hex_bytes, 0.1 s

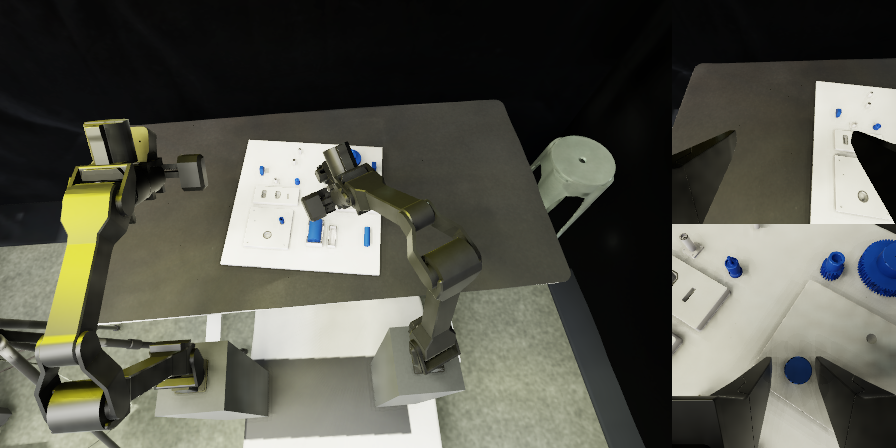R -8 821 513, -25 84 48, 88 0 47, 32. L -330 600 443, -5 66 75, 100 1 6, 86. Camera 865, 0 88 47, 100 0 0

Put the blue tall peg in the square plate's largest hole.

800800800800800800A04800800800800800800000
